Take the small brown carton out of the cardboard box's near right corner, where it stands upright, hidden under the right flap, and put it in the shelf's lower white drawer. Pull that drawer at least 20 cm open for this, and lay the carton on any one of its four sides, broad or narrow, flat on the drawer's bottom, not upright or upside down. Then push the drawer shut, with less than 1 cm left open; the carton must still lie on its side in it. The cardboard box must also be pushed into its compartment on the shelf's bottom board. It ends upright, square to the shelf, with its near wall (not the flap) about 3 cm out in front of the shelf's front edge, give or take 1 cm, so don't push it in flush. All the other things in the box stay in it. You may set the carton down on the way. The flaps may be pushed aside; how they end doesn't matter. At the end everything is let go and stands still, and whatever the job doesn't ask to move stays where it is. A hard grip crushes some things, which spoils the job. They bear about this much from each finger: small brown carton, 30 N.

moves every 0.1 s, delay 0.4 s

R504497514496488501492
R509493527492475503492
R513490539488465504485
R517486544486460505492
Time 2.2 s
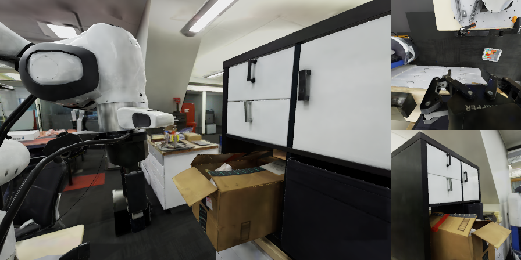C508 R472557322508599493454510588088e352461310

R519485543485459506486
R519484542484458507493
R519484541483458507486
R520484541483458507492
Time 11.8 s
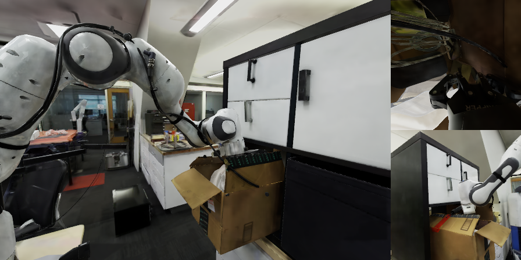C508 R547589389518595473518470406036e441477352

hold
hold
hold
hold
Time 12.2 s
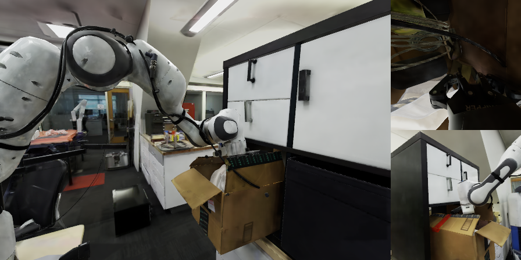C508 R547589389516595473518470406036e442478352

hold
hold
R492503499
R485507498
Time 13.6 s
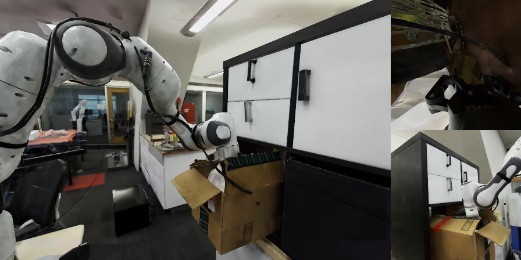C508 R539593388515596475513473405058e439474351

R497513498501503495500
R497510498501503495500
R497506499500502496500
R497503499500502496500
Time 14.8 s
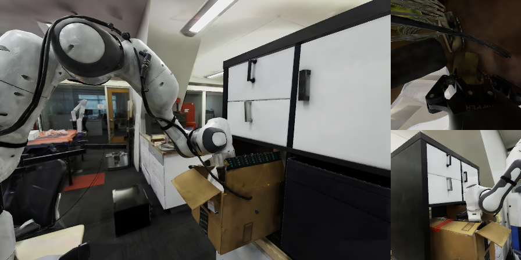C508 R537598387518596477507475403057e438473351

R500497500
R500498500
hold
hold
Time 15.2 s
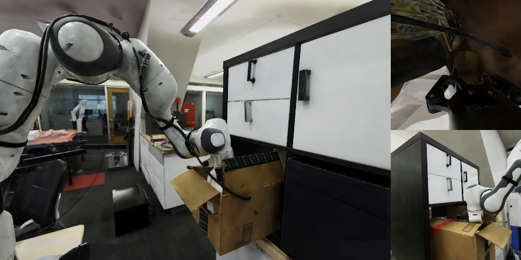C508 R536599387519595477507475403057e438473351

hold
hold
R500501503502501501500
R499501507503502501500
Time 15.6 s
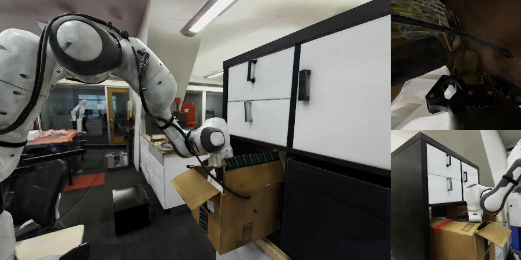C508 R536598387519595477507476403057e437472350

R498501511505502502490
R498500515506502502490
R498500514505502502484
R499501511504501502493
R500501508504501502494
R500502506503501502500
R501502505503501502500
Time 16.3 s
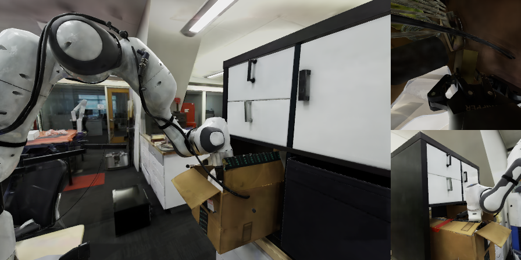C508 R536598389519596478506477403047e437472350

R501502505503501502500
R501503504502501502500
R501503503
R501503502
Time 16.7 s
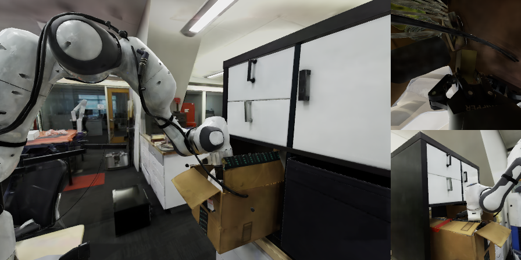C508 R535597390519596480505478403042e437472350

R502503502
R502492502501499500500
R502480502502499498500
R503467501503499497500
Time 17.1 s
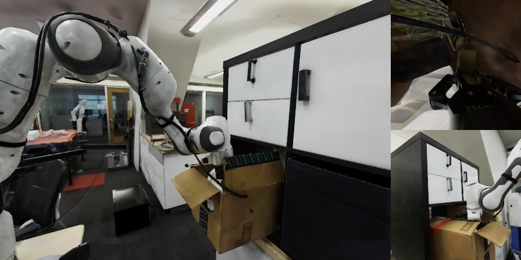C508 R535597391517597482504481402040e437472350

R503454500503499495500
R500439498503499493500
R494431495502500492500
R488425493502501492500
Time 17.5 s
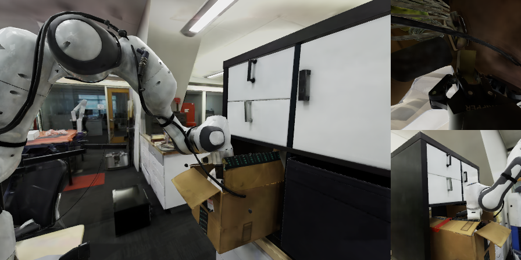C508 R535597392517597483504482402040e437472350

R483423491501502492500
R479420490502503491500
R477418489503504489500
R475417488504506488500
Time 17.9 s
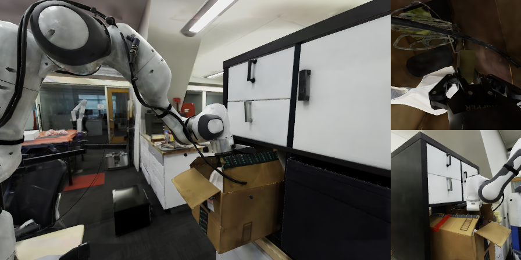C508 R537583394522597487504486401040e431467346

R472417487504506487500
R468420485504507486500
R465422483504508485500
R464422483503509484500
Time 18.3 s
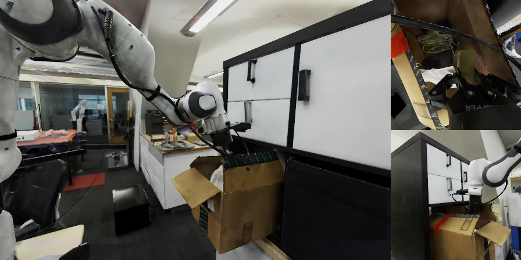C508 R535562395531595491502490401040e420459341

R464423484502509483500
R469422491500509481500
R475422497499509480500
R482422503498509479500
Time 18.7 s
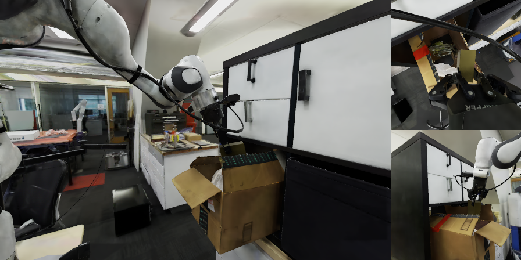C508 R530542394540591495498495400040e407454335

R487423508498509478500
R492422512497509478500
R495420514497510478500
R498418515497509477500
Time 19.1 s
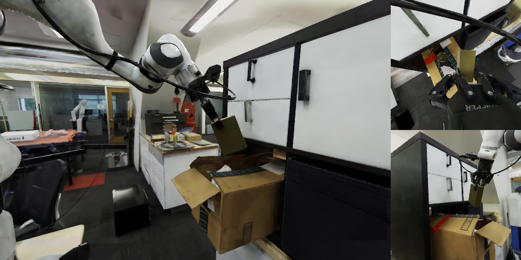C508 R523516394557582493490498400040e391451328

R501417515498509476500
R505416514498506474500
R508417513498504473500
R511421511498502472500
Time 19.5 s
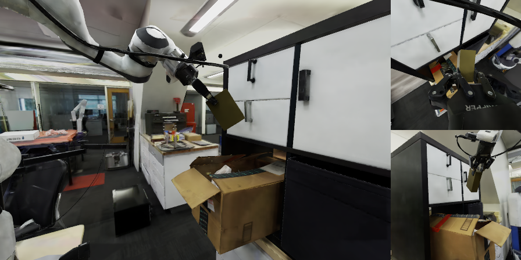C508 R519496400571569487484497401040e384451327

R513425510498500472500
R515430510498497472500
R516434511499495471500
R517438511499492472500
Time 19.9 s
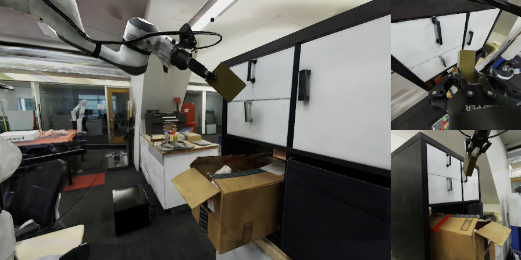C508 R519473405585550483481498402040e383451329

R517441511499491472500
R516442511498490472500
R515443511498489472500
R514444512498489473500
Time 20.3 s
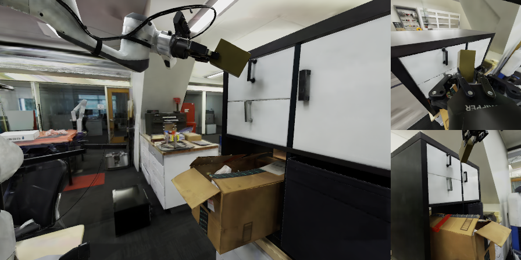C508 R523455408595525484484497401040e383451330

R514445513498488474500
R510460512499491481500
R507474510501494489500
R503486508502496494500
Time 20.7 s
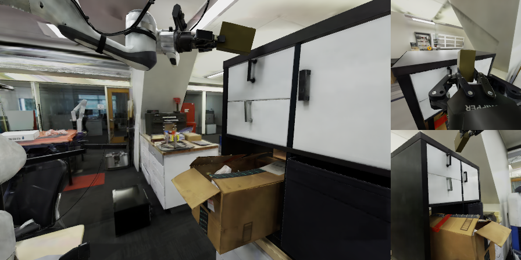C508 R528439410600498492492496400040e383451330

R500489508502496496500
R499490506502496496500
R499491505502497497500
R500493504502498498500
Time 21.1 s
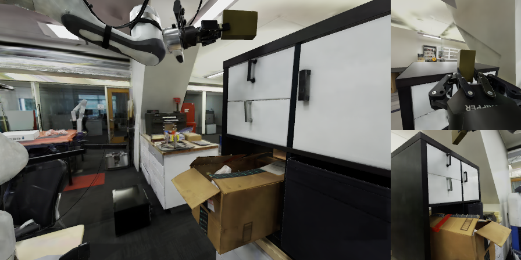C508 R531430412598482498497493400040e385451331

R501496502
R501498501
hold
hold
